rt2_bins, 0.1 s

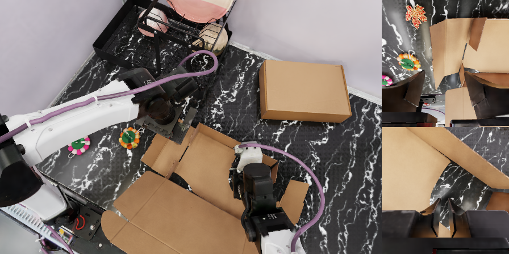R 313 -92 20, 57 35 -75, 55 -83 3, 15. L 313 152 102, 19 -1 -98, 0 -100 1, 83. Camera 146 -20 750, 31 17 -94, 45 -89 -1

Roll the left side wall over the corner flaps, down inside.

0 128 128 128 128 128 128 209 128 128 126 128 129 128 7
